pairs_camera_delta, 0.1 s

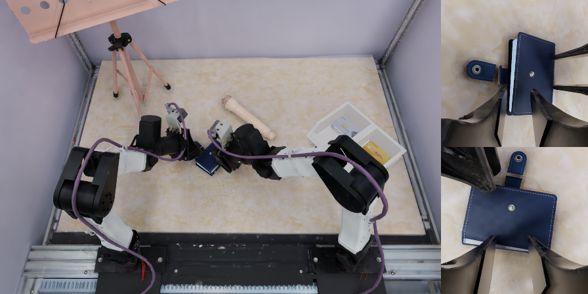R 1 32 1036, -69 -10 72, 52 -75 40, 38. L -79 11 1045, 73 -17 66, 68 17 -71, 30. Camera 962, -3 -48 -87

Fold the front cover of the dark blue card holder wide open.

R: position x=+13 y=+8 z=-10 rotation rx=-0.8 ry=+4.1 rz=+5.3 grip=+1 | L: position x=+2 y=-1 z=-3 rotation rx=+1.3 ry=+1.4 rz=+2.7
